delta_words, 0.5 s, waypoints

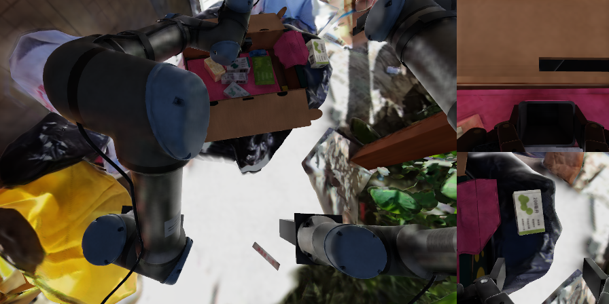R 410 518 522, -15 92 36, 99 12 9, 78. L -2 708 608, -8 97 25, 98 3 19, 50. Camera 1201, -2 96 27, 100 2 0

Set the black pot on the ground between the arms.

R down 1 tipaway 0 open 1 L up 58 near 8 cw 1 close 40
